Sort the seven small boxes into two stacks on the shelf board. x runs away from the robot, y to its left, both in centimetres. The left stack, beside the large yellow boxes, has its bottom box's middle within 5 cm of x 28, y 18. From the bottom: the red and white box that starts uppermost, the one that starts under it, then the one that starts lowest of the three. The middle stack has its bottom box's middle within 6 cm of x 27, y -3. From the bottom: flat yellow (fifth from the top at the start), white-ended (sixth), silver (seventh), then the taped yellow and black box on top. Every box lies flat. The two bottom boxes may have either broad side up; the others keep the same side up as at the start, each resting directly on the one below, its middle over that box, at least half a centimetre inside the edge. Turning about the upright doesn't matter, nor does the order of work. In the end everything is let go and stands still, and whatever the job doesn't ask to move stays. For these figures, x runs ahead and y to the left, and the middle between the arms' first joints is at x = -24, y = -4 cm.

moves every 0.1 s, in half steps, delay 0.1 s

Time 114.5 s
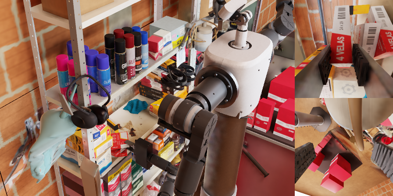C535 R598724747502600499492501600080e681650759 L474821615422501563501600500026e518796489

L485530510
L487520512
L492510506498498501519
L498502501498498501519
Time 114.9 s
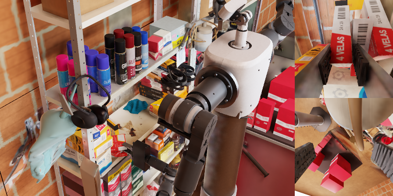C535 R598724747502600499492501600080e681650759 L472826617421500561500600499034e518796493

L501500502500500500510
hold
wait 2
L521500485
L541500468
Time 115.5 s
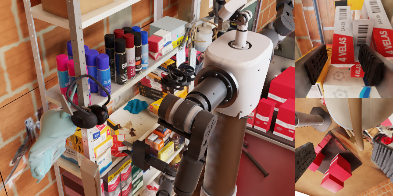C535 R598724747502600499492501600080e681650759 L472826616420500560500600499044e519796492

L555498488498506497510
L559494510495512493510
L569482549492520489523
L580472581488528487520
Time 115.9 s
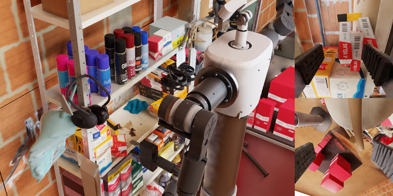C535 R598724747502600499492501600080e681650759 L485824618426507567503600494068e522796491

L583468598488532487512
L580466608488532487506
L577468612486530488500
L576464613486530488500
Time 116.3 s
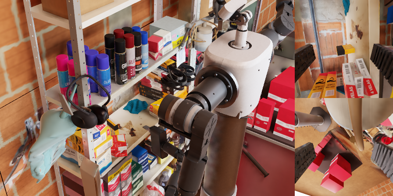C535 R598724747502600499492501600080e681650759 L503819640446522581510597480080e523798499

L577464615486532488500
L575464616486530490500
L573462613485530493500
L572462611487530492500
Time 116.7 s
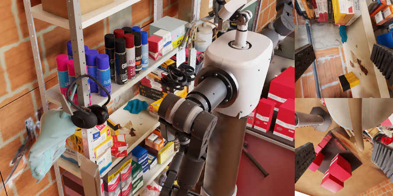C535 R598724747502600499492501600080e681650759 L519815664468538587512593464080e522799517

L554466586491522494500
L535472563494516499500
L516484533498508501500
L504492509
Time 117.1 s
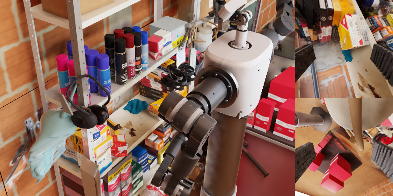C535 R598724747502600499492501600080e681650759 L528809678481542588509591459080e517797532

hold
hold
L486496522500494500500
L474490543500488500500
L460486571500492500500
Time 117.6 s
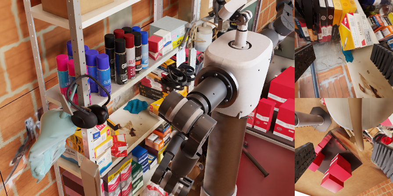C535 R598724747502600499492501600080e681650759 L526809682477543587511590458080e516795538

L449484590500496500500
L436484600501502502500
L437488604501510502500
L434488601501512502500e425438581
